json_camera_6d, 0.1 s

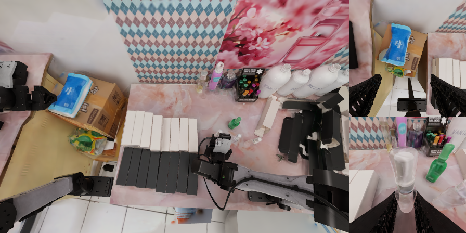R 189 93 649, 16 -69 71, 99 14 -10, 29. L -431 -59 455, 3 -14 99, 100 1 -3, 94. Camera 705, -2 -36 -93
{"right": {"position": [0.189, 0.093, 0.649], "rotation": [0.031, -0.711, -0.702, 0.986, 0.137, -0.095], "gripper": 0.029}, "left": {"position": [-0.431, -0.059, 0.455], "rotation": [0.005, -0.991, -0.137, 1.000, 0.009, -0.030], "gripper": 0.094}}

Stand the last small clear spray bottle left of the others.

{"right": {"position": [0.193, 0.094, 0.660], "rotation": [0.029, -0.664, -0.748, 0.983, 0.155, -0.099], "gripper": 0.023}, "left": {"position": [-0.431, -0.059, 0.455], "rotation": [0.005, -0.990, -0.138, 0.999, 0.010, -0.031], "gripper": 0.094}}
